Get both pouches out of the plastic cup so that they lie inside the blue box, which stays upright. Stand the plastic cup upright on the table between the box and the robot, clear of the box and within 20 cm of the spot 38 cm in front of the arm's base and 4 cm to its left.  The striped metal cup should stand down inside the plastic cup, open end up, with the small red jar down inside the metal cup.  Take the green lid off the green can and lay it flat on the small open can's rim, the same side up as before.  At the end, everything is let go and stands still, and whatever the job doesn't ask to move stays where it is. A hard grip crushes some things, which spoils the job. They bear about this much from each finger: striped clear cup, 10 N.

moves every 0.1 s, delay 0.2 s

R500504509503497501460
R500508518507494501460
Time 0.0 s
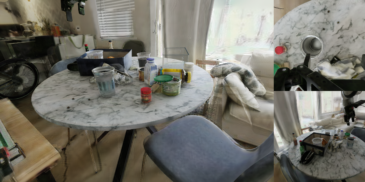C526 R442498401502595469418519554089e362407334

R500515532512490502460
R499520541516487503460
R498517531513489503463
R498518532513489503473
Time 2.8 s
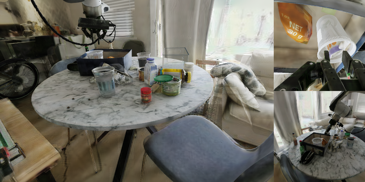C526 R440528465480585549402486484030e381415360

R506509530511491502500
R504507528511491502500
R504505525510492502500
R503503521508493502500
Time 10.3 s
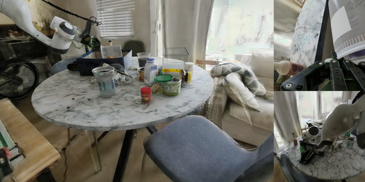C526 R439545511571555544503561421005e333463405

R509488491503502482495
R511489490502502487495
R513492489502503492495
R515495488502503496495
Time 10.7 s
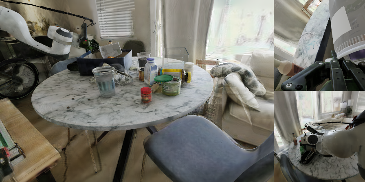C526 R438544512579541546514561422005e323479404

R515496487501504499495
R514497487501504500495
R512500487501504501495
R517498487501504501495
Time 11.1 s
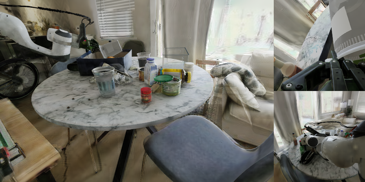C526 R438542513581536547518560422005e320484403

R520495490
R524489493
R526486496
R525486498
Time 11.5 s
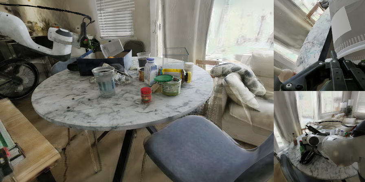C526 R443541509582535545516561422005e321484404

R523487499
R514492501498498503495
R507497503497498503495
R501501504497498503495
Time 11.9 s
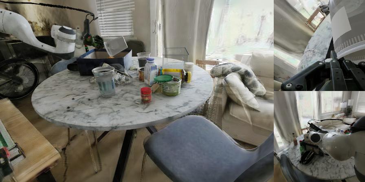C526 R450536508584533544516563424005e324483405

R498503504497498503495
R498504504496498503495
R498504504496498503495
R498504503497499503495
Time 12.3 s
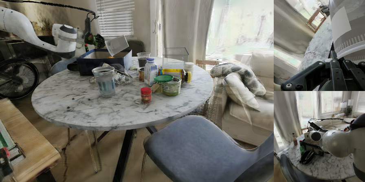C526 R452535508583533544516563424005e326482406

R499503503498499503495
R500503502
R501503501
R501503500
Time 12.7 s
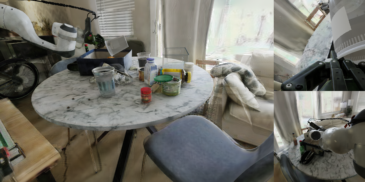C526 R451535508582536545516561422005e327479406

R500502500
hold
hold
hold
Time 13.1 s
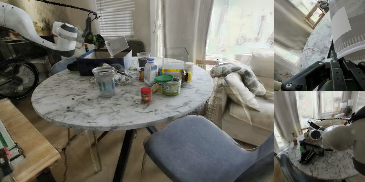C526 R451535509581537545515561422005e328477406

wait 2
R501489498500500501495
R501479497500500503495
R501463495498502509495
R501450491497504515495
R502449486494508521495
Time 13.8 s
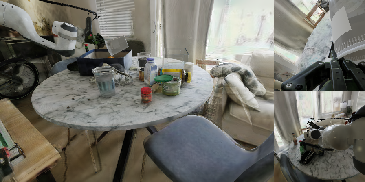C526 R451534509581537545515561422005e329474406

R499455483492510526495
R493464484491510529495
R490470487491509529495
R488474487491508529495
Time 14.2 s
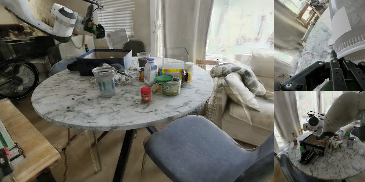C526 R454520506578551536500558419005e336453401

R488478485491508528495
R487482481492508528495
R485487477493508528495
R479494471495507529495
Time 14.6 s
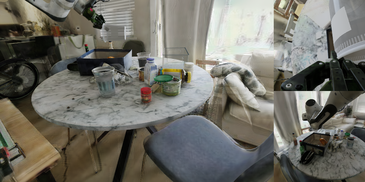C526 R453510502565572524478548415005e350434392

R475500466496506529495
R470507460498505528495
R466511456499503528495
R468515462500502523495
